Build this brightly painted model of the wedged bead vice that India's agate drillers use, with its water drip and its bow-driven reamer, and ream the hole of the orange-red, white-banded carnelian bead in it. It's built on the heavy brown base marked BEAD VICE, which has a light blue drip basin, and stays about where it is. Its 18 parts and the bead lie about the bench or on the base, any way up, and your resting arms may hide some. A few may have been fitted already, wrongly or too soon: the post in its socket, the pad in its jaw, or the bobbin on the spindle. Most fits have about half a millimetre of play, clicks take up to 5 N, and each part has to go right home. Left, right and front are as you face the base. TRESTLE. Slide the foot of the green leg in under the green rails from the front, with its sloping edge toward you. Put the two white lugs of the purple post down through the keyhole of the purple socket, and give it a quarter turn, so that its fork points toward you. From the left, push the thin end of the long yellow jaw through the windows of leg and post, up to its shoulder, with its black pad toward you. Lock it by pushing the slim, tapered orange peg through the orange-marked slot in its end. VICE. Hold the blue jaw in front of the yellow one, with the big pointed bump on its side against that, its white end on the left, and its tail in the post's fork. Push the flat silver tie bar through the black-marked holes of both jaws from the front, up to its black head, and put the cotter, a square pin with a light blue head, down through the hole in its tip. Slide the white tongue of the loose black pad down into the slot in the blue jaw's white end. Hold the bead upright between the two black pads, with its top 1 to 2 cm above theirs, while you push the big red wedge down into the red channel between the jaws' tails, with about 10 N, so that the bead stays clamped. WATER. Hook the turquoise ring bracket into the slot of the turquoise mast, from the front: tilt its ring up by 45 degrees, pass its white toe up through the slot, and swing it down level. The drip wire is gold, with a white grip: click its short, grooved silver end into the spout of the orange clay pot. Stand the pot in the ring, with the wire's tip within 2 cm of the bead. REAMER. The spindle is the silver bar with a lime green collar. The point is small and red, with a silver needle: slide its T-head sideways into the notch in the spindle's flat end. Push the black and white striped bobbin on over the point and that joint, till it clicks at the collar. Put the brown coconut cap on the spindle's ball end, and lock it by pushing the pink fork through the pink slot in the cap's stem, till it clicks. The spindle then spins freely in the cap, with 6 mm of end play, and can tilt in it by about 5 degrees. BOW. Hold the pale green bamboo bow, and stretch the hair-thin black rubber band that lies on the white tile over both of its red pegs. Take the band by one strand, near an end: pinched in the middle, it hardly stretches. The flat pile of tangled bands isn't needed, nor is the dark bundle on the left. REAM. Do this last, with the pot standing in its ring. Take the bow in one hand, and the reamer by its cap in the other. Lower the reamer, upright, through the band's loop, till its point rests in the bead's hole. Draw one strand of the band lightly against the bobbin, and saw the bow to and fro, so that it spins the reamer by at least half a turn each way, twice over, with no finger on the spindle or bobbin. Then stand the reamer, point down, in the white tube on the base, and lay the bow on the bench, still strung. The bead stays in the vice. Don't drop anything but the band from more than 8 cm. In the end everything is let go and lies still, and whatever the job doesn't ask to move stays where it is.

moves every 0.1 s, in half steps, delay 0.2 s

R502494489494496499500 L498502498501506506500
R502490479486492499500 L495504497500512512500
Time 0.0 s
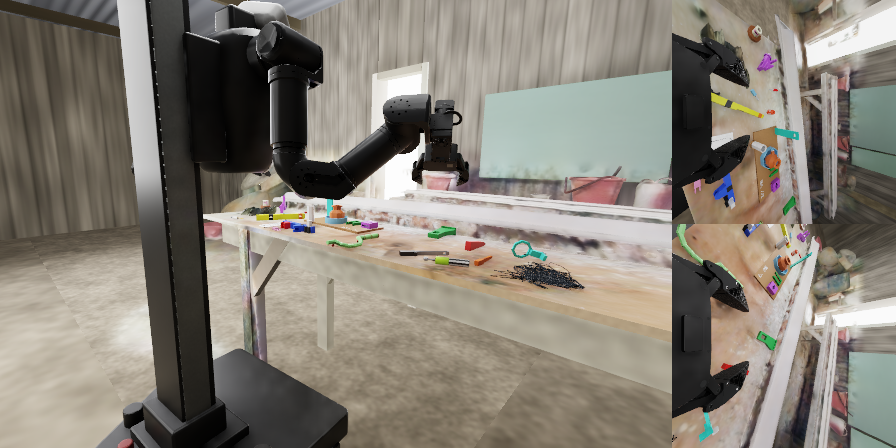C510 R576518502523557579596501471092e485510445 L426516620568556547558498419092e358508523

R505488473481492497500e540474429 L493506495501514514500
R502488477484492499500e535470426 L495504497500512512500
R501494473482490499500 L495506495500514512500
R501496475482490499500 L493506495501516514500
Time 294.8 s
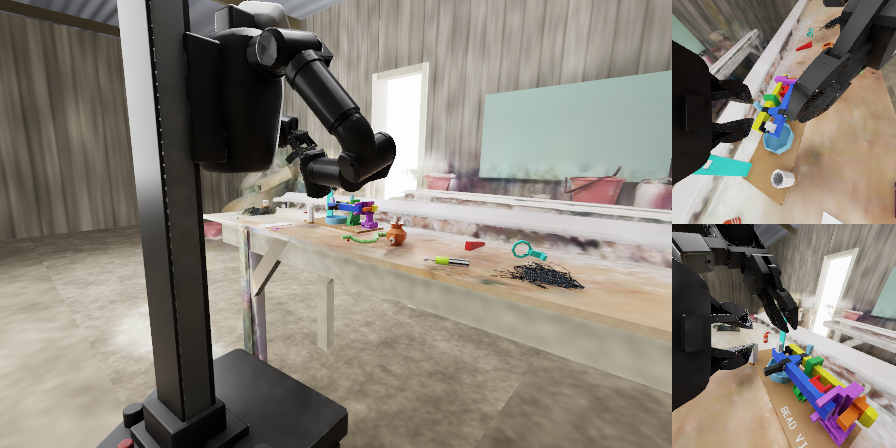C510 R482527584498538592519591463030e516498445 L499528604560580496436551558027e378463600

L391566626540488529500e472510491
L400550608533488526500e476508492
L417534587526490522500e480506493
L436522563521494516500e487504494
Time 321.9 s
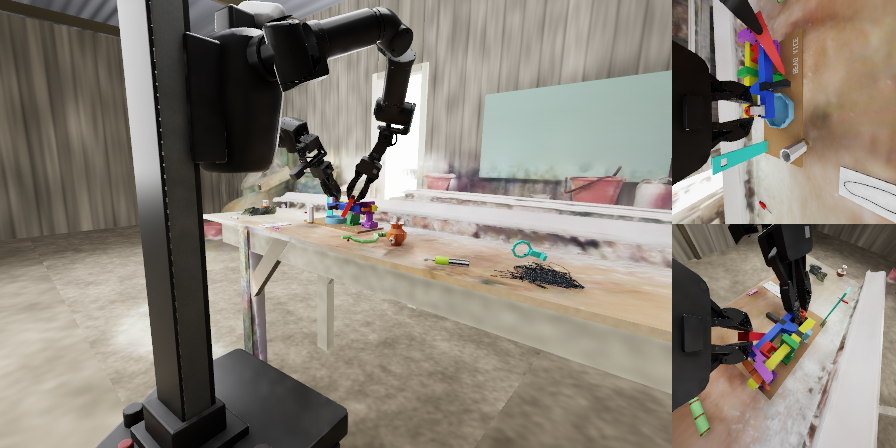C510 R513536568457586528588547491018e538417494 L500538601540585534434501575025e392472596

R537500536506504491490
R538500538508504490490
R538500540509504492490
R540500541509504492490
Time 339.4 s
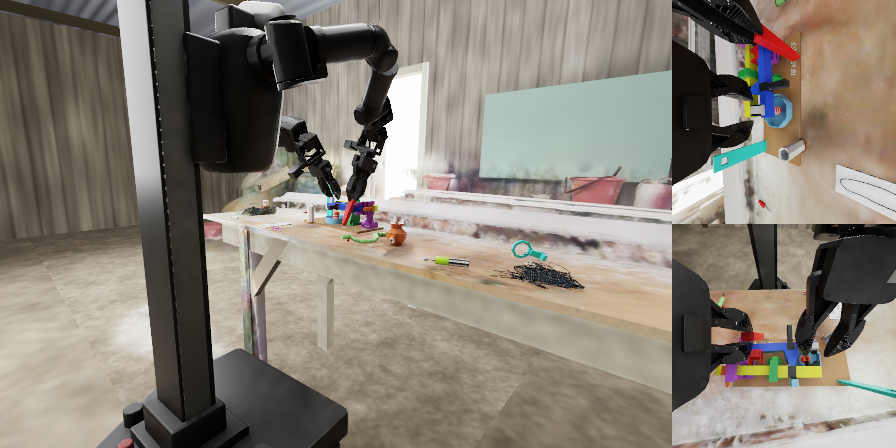C510 R513535568467594493570529565017e530423507 L498536600540585533435501576038e391472596

R490470502502498500490 L489472494
R490472502e506490489 L490472492
R492478501e506496491 L493480495
R493478503504490499490 L497490496490492500500
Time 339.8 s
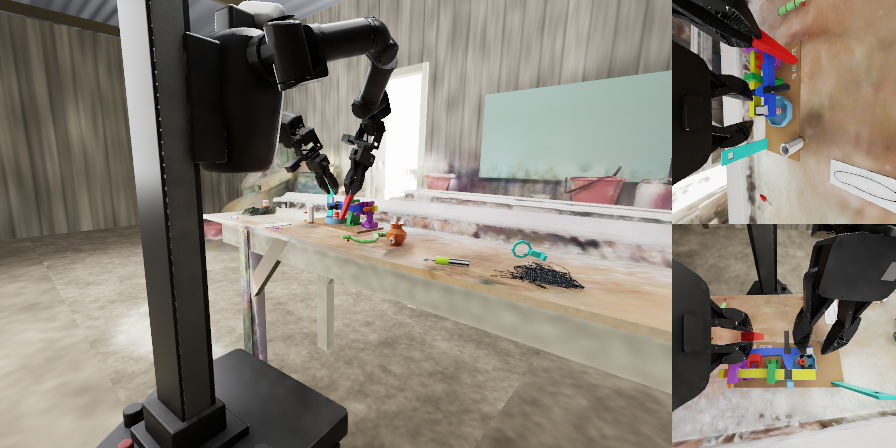C510 R511530568468594493570529566017e530419506 L496531598540586533434502575038e389471597

R498474502504480497490 L498498500482486501500
R501468506505476495490 L501498504482484501500
R503482504503486495490 L502500500490490500500
R502482502504480497490 L502500500484488499500
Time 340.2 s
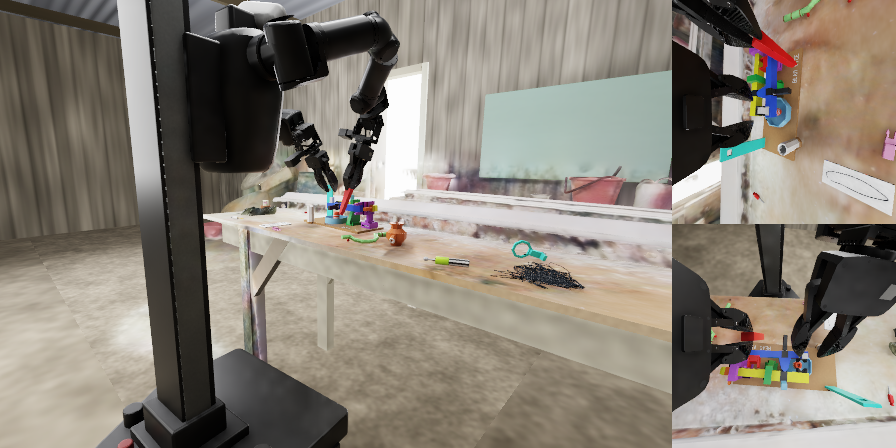C510 R511525568470595492564526572017e531417504 L495529597538588528430508571038e388470597

R504476501505470495490 L500504498474482501500
R505480503505480495490 L503500506484486501500
R505482503505478495490e504494491 L501502504482486501500
R504480501505470495490e504492491 L500504498474480501500
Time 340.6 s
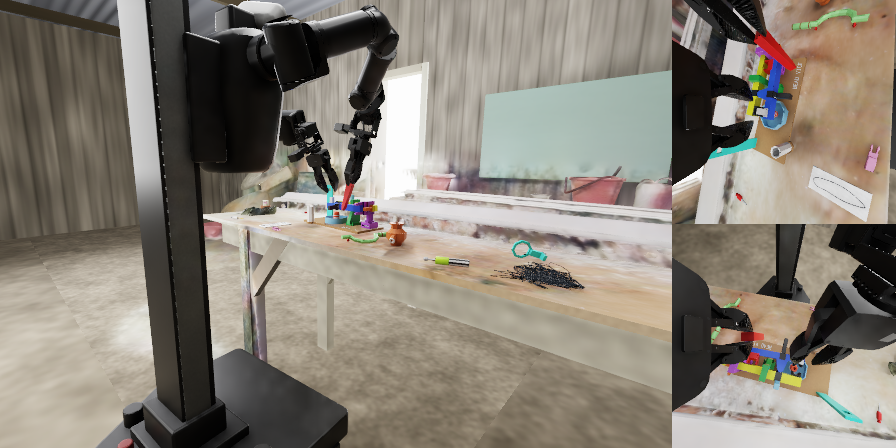C510 R512521569474596491552522582017e530413504 L494529597535592520423516562038e388470597

R499474506507466495490 L499504506472476501500
R505474505507464493490 L498506502470478502500
R507478503507464493490 L499506506470476502500
R507480503507466493490 L500508508470476502500
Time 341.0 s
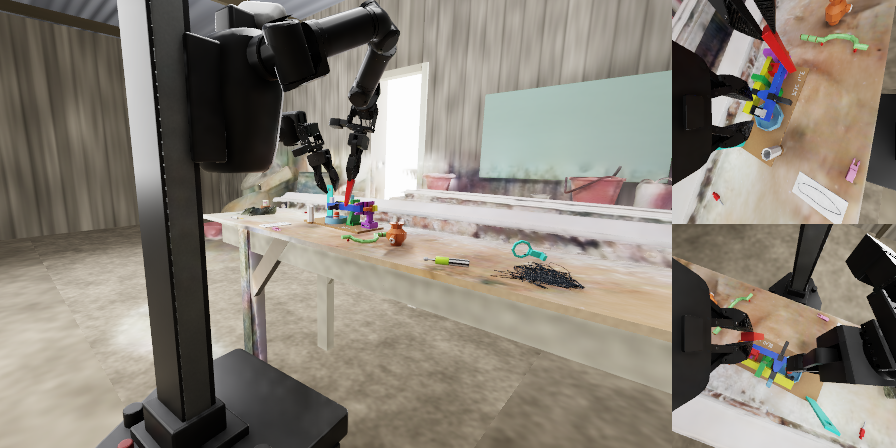C510 R513516570480598490534516593017e530411502 L494530597532594507416525547038e389471597

R509480502507466495490 L499508506470478502500
R509482502507466495490 L499508506472476501500
R509484502507466493490 L500508508472476501500
R507484503507466493490 L497510507470478502500
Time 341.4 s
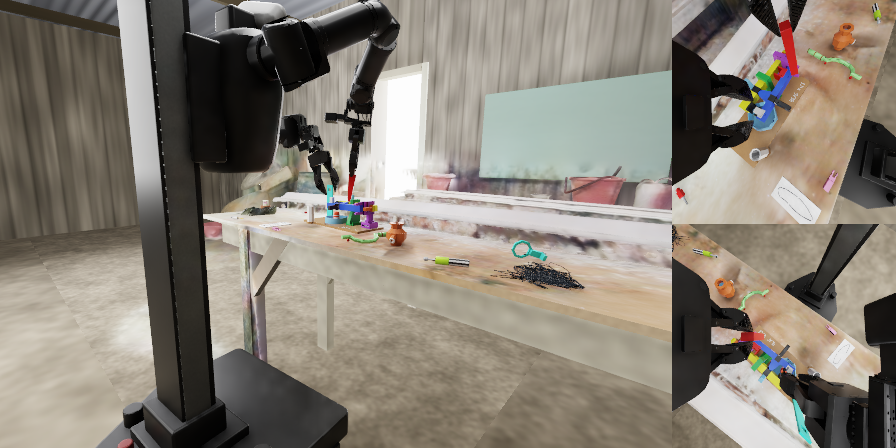C510 R514512571487599491509510599017e530408501 L494531598531595491409533526038e389472596

R507486503507466493490 L498510511470478502500
R507488503507466493490 L498512509470476502500
R507490503507466493490e506500491 L498512509470476502500
R507490505507466495490e508502490 L496514509470478502500
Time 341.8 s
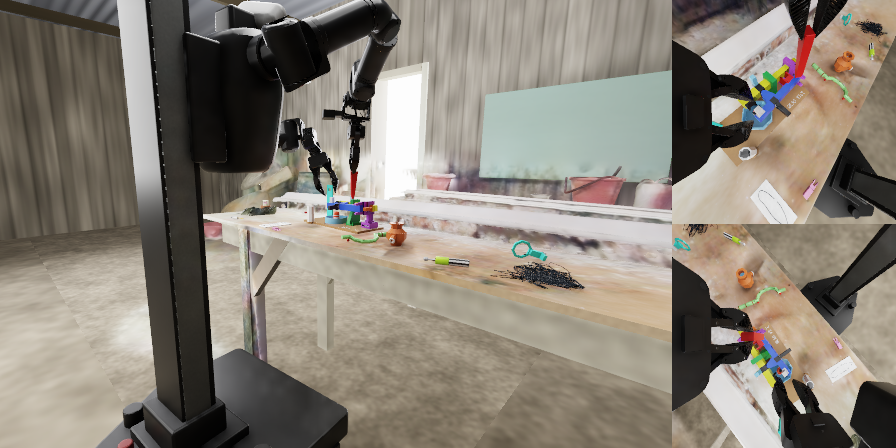C510 R515509571495600494484505599017e530406499 L493532600533591476406535504038e389474595

R503492504507464495490 L496514513470476502500
R505494505507466495490 L496514513470476504500
R505494505507466495490 L496514511470478504500
R507496507507466493490 L496514511470478502500
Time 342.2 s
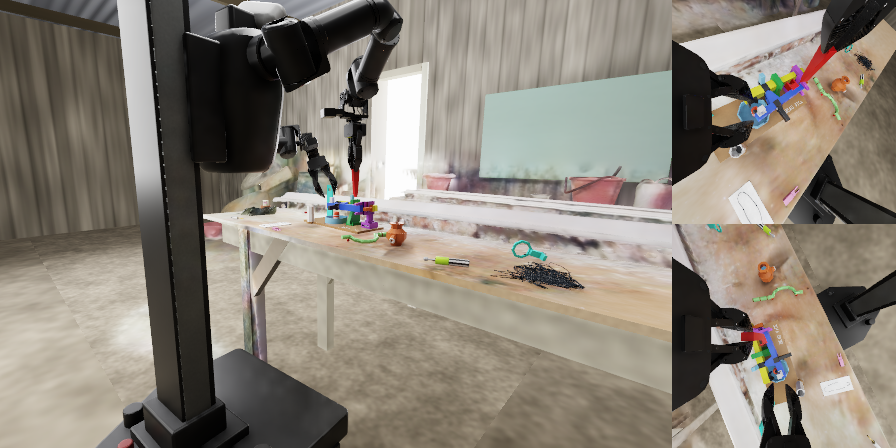C510 R517508572501600498459502591017e531406497 L492534602537585463407532481038e389476594

R507500507507466493490 L494516513470476502500
R507504507507466495490 L494518513470476504500
R505502503504480497490 L494518513468478504500
R502502500 L494518513468478502500
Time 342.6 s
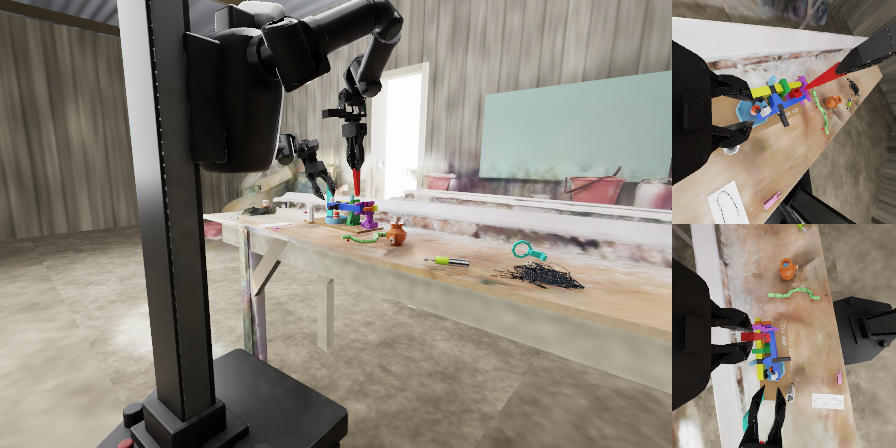C510 R518508573506600504437500577017e531406497 L491536604543576452412525460038e390478593

L495518515470476502500
L493520516470476502500
L493520516470478502500
L494520513472480503500
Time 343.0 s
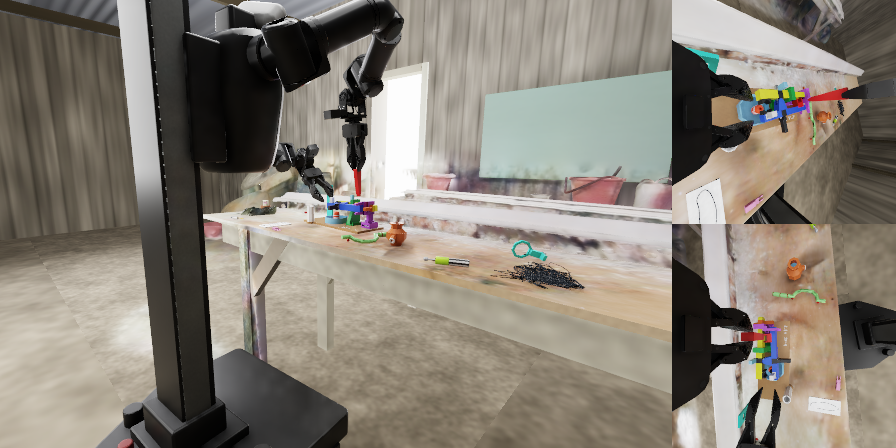C510 R519508574506600506433500574017e532406497 L490539607551565444420513442038e392480591

L498512509482486501500
L504510497492494501500
L508512490
L514512485
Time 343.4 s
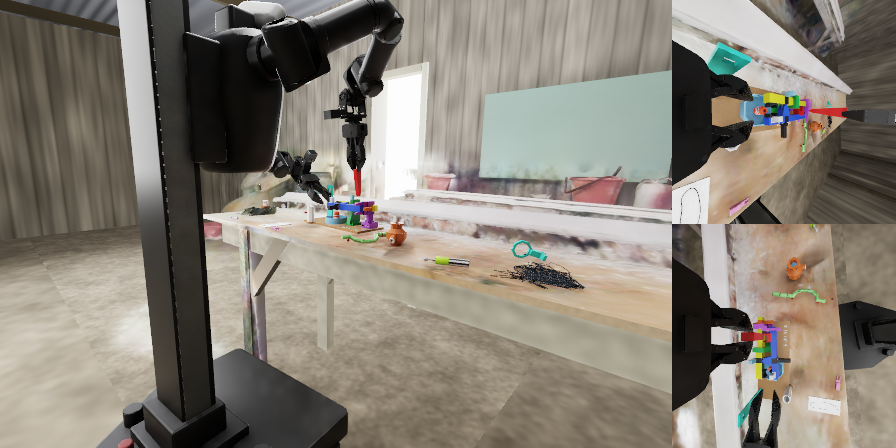C510 R518508574506600506433500574017e532406497 L489542610557557441427502432038e395482590

L510512486498500500500
L508512488
L508514488498500500500
L508512488
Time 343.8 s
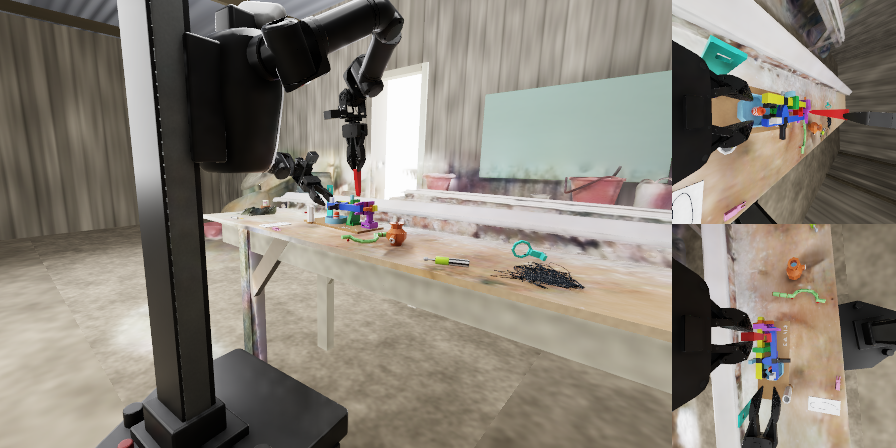C510 R518508573506600506433500574017e532406497 L491544608558556440427502431038e396482589

L506508491498500500500
L504508491
L506508491
L506510491
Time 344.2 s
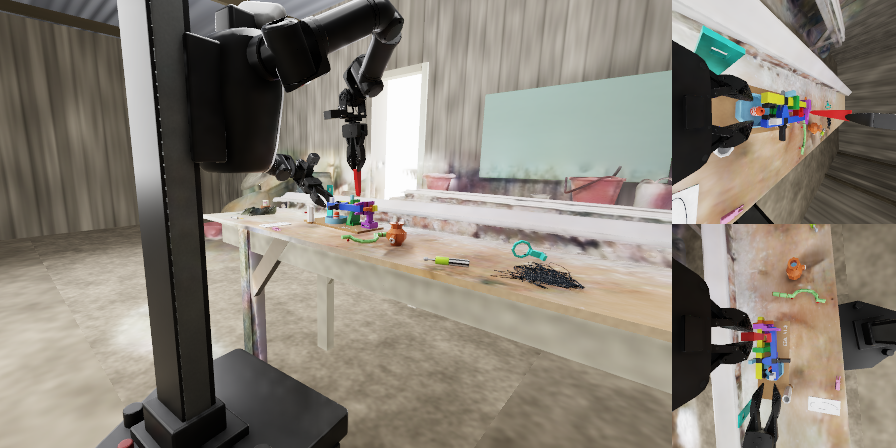C510 R518508573506600506433500574017e532406497 L493545607558555440428501431038e398483588

L504510491498500500500
L504508491
L506508491
L506508489
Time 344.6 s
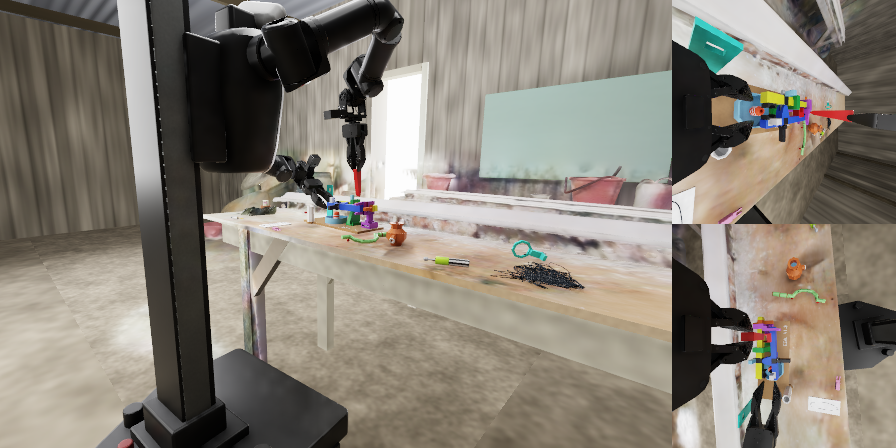C510 R518508573506600506433500574017e532406497 L493546606558555440428501431038e399483588

L506508489498498500500
L504508491
L503508493
L503506495
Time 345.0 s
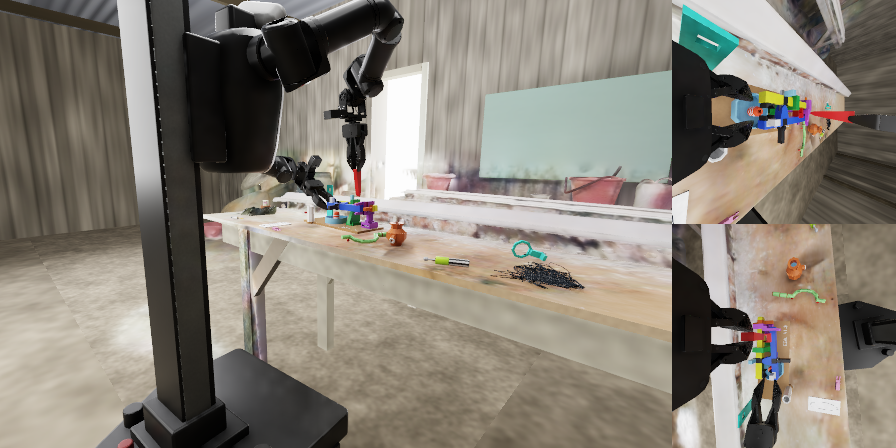C510 R518508573506600506433500574017e532406497 L495547605559555440428500430038e399484587

L503504495
L501502496
hold
hold
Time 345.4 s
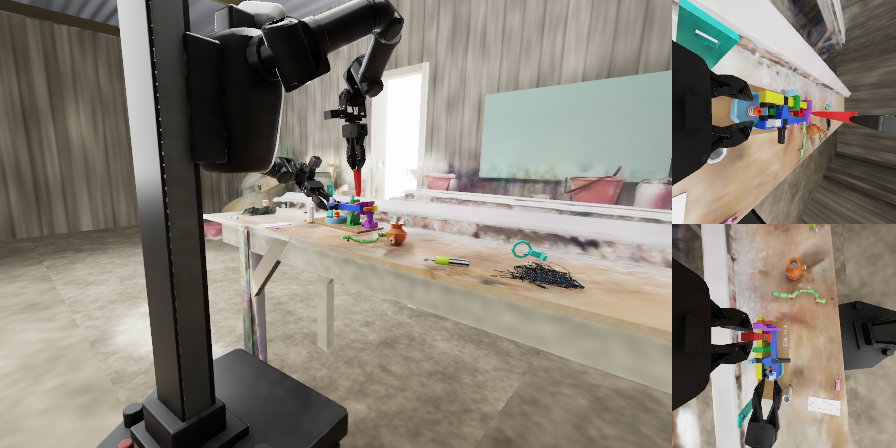C510 R518508573506600506433500574017e532406497 L495548604559554440429500430038e399484587

L500504498
hold
hold
hold
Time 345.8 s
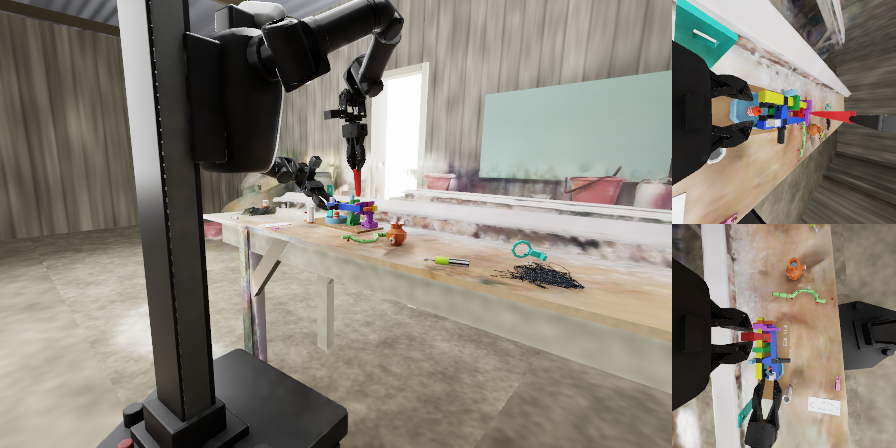C510 R518508573506600506433500574017e532406497 L495548604559554440428500430038e399484587

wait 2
L503506495
L508510490
L512512488
L512512488500498500500
L507506493
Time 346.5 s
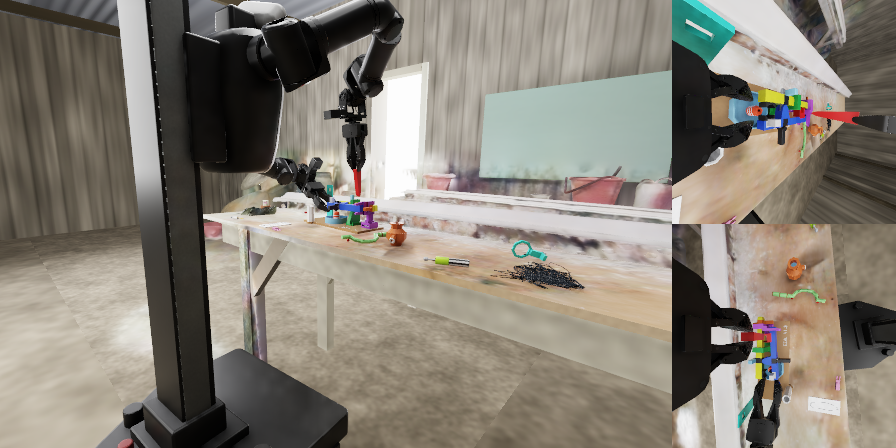C510 R518508573506600506433500574017e532406497 L496550603559555440429500430038e400485586

L504504491
L505506495
L507506493
L507506493
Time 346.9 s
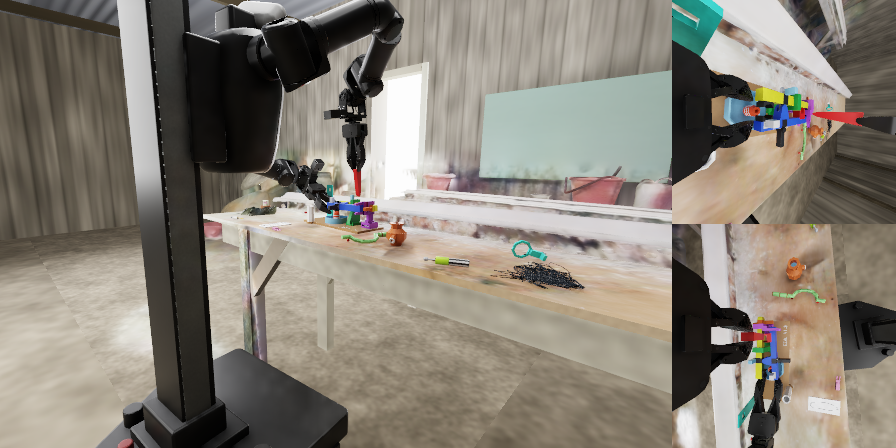C510 R518508573506600506433500574017e532406497 L498551601559555441429500429038e401486585

L507506493
L507506493
L507504495
L504502497
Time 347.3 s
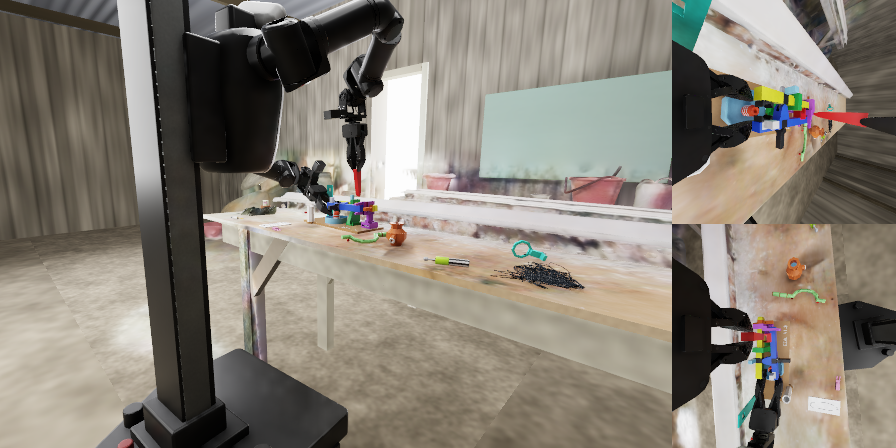C510 R518508573506600506433500574017e532406497 L499553600559555441429500429038e402486584

hold
L500496502
L500496502
L500496502
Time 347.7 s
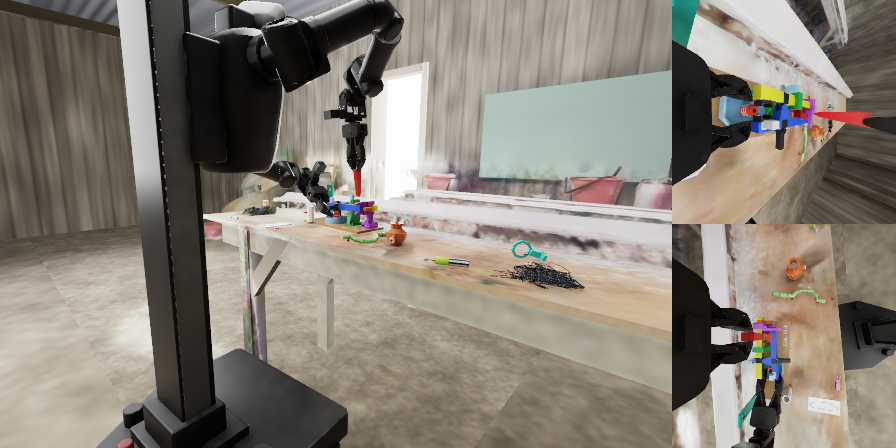C510 R518508573506600506433500574017e532406497 L500554599559555441429499429038e403486584

hold
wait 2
L500498500500500500471
L500500500500500500471
L500500500500500500479
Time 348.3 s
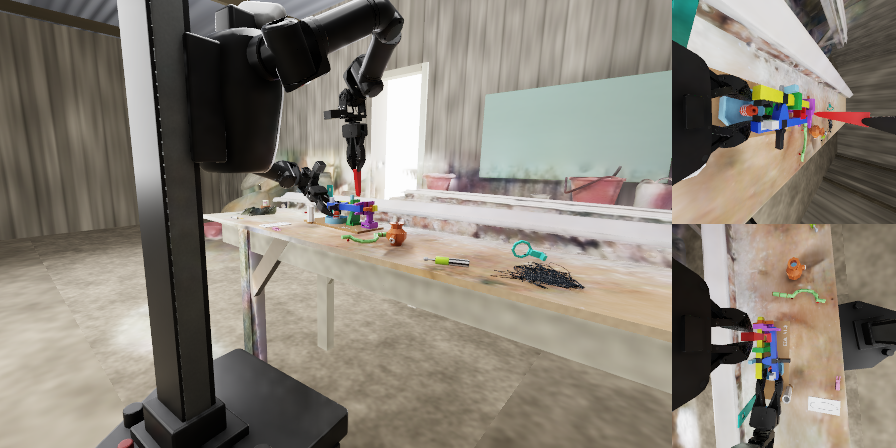C510 R518508573506600506433500574017e532406497 L500553599559555441429500429035e402486584

L500502500500500500486
L500502500500500500486
L500502500500500500486
hold
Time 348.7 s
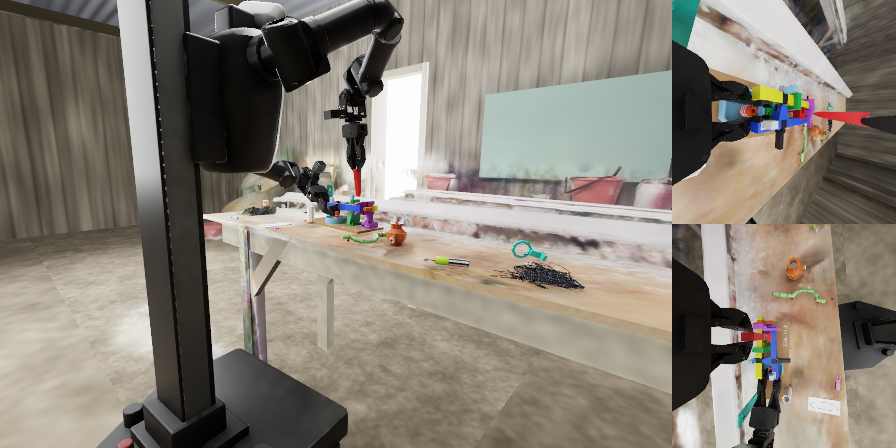C510 R518508573506600506433500574017e532406497 L500553599559555441429500429025e402486584

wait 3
L495498505
L490494512500498502490
L487492517503498504490
L487490517
L489488516502498502490
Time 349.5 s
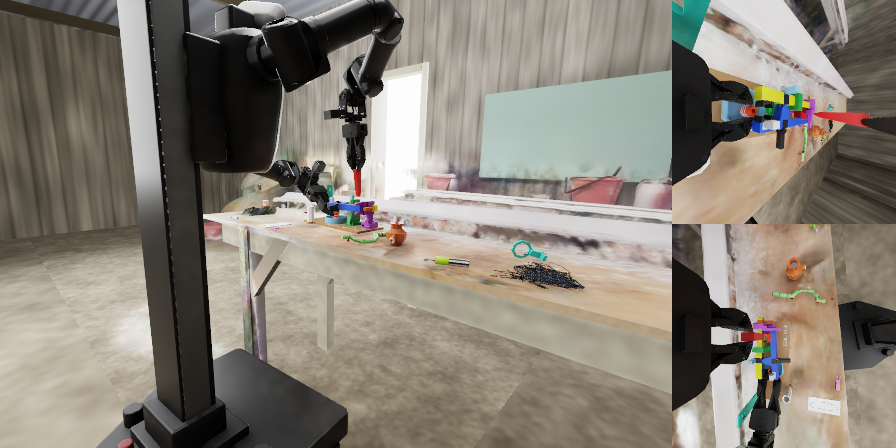C510 R518508573506600506433500574017e532406497 L499553600559556441430499429025e401486585

L489488516
L490482514495494497490
L492480510491492494490
L491480508489490494490
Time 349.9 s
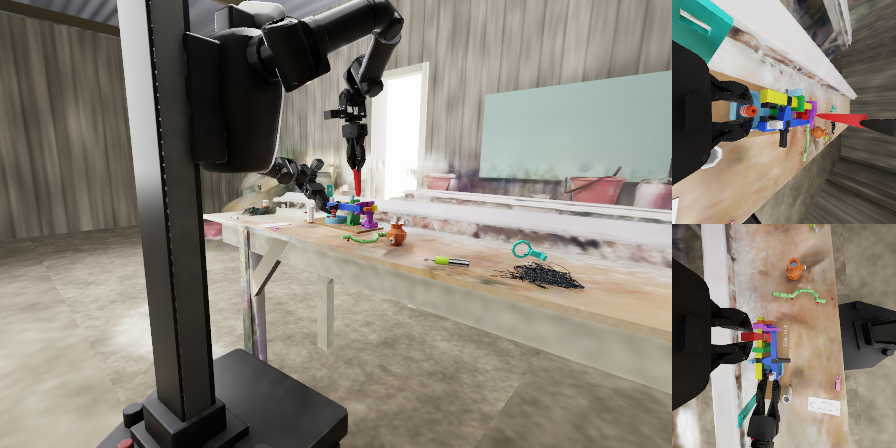C510 R518508573506600506433500574017e532406497 L496551603559557443431499428025e398485586

L493478505489490494490
L493478507489490494490
L492478510489490494490
L492482510502492500490
